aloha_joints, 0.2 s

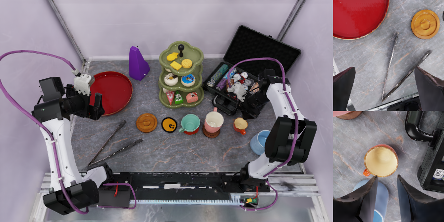R joints -10 92 73 -66 -22 -71, 289 -322 118, 12 35 -93, 89 -46 -6, 30. L joints 20 61 75 -67 26 30, 241 329 271, 66 -24 -71, -34 -94 0, 86. Camera -163 5 954, 49 4 -87, 2 -100 -3
[0.341, 1.065, 1.317, -1.166, 0.461, 0.531, 0.99, -0.176, 1.612, 1.268, -1.157, -0.378, -1.232, 0.34]

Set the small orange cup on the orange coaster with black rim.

[0.341, 1.065, 1.317, -1.166, 0.461, 0.531, 1.00, -0.218, 1.649, 1.293, -1.167, -0.436, -1.257, 0.35]
